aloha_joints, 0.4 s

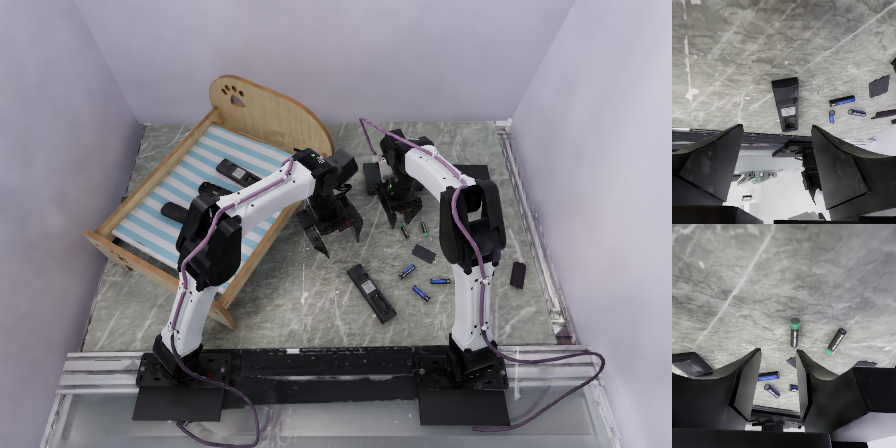R joints 18 124 98 -61 0 -4, 372 -189 50, 5 2 -100, 37 -93 0, 37. L joints -43 125 109 -70 10 -71, 273 -36 104, -6 -20 -98, 47 -87 15, 73. Camera -168 -15 958, 50 -1 -86, 1 -100 2
[-0.742, 2.181, 1.910, -1.217, 0.180, -1.238, 0.84, 0.309, 2.159, 1.702, -1.068, 0.000, -0.068, 0.43]

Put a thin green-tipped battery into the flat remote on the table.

[-0.766, 2.249, 1.987, -1.291, 0.211, -1.290, 0.84, 0.276, 2.183, 1.767, -1.098, -0.001, -0.114, 0.42]
